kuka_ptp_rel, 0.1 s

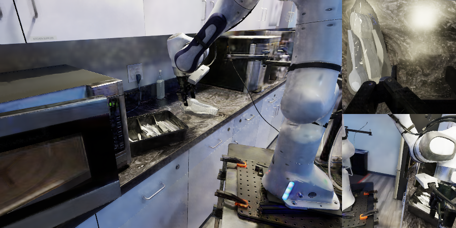R joints -28 7 -5 -128 -25 133 4, 413 -343 134, -17 -26 -95, 34 89 -31, 70. Camera 232 618 497, 26 -87 -41, -96 -28 -1

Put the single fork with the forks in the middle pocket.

PTP_REL {A1 0.41, A2 0.21, A3 0.59, A4 0.30, A5 1.91, A6 0.09, A7 0.24}
GRIP(64.1)
